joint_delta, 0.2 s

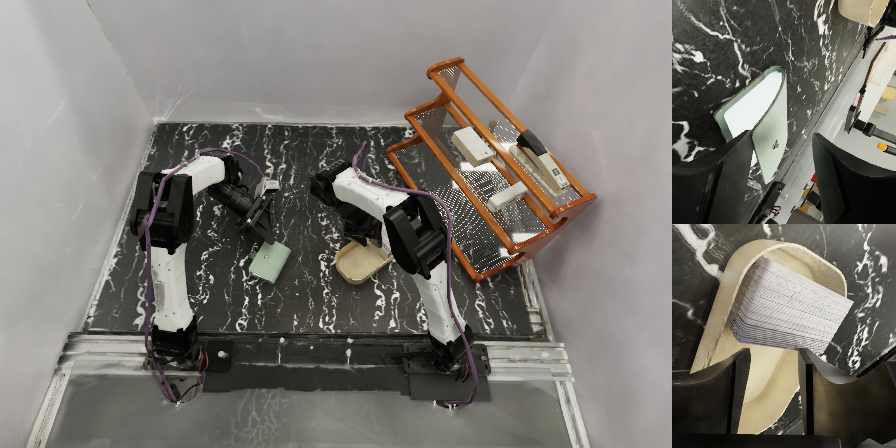R joints 39 125 100 -84 28 62, 287 -137 60, 8 -54 -84, -32 -81 49, 39. L joints -8 126 87 -72 51 26, 288 141 54, -31 -74 -59, -24 -54 81, 46. Camera -179 -40 931, 51 0 -86, 1 -100 1

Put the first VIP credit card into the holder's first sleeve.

R498500495507500494501 L499502508481503500501
